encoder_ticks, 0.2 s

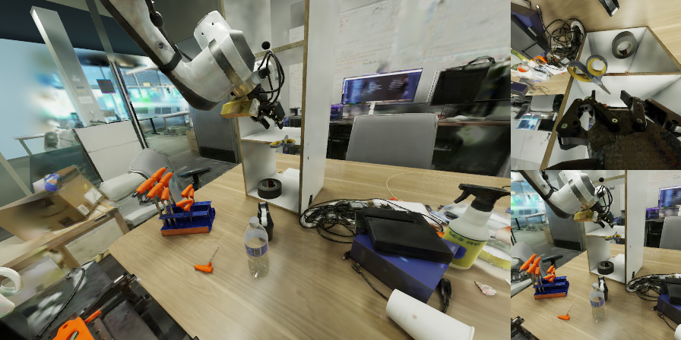R joints -9 18 10 -111 -44 162 47, 747 12 378, 59 -19 -79, 20 98 -8, 58. Camera 204 -281 487, 74 54 -41, 56 -83 -8
1948,2254,2161,790,1547,3889,2583,58

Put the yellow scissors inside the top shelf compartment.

1921,2263,2173,811,1578,3913,2544,58
